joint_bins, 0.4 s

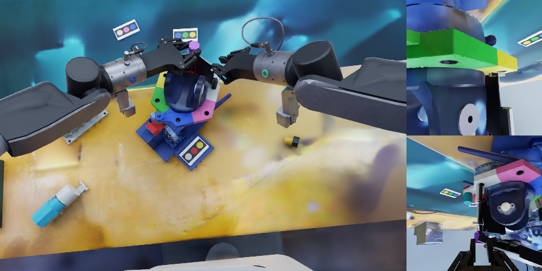R joints 103 52 -117 -112 -70 -23 16, 471 -44 225, 49 54 -68, -65 75 13, 16. L joints -92 44 120 -91 95 3 11, 524 16 205, 46 -78 -43, 86 51 0, 23. Camera 151 -13 854, 25 3 -97, -9 -99 -6

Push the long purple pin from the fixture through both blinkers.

128 128 128 128 128 128 128 58 128 128 128 128 128 129 127 123
